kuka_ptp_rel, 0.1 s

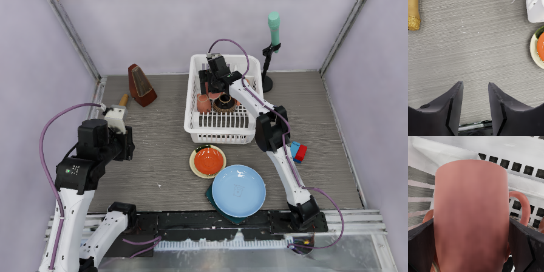R joints 28 147 138 -34 6 14, 574 -8 90, 68 25 -69, 25 -96 -11, 79. L joints -10 43 64 -60 -1 0, 197 272 267, 76 -12 -64, -16 -99 0, 33. Camera -176 16 958, 50 1 -87, -1 -100 -2

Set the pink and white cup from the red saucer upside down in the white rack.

R: PTP_REL {A1 0.07, A2 -0.98, A3 1.53, A4 -3.09, A5 0.87, A6 -0.62}
R: GRIP(38.6)
L: GRIP(32.4)
